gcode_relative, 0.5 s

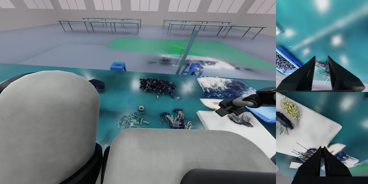R 343 -538 163, 7 -18 -98, 91 41 -1, 7. L 414 570 74, 3 23 -97, -53 -82 -21, 35. Base. Camera 61 62 650, 69 0 -73, 2 -100 1

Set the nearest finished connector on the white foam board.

T1 G91 G1 X20.9 Y-51.2 Z-29.4 A-0.1 B0.1 C-7.3 S0.0
T2 G91 G1 X-64.8 Y27.0 Z1.4 A-2.3 B5.6 C2.9 S36.4
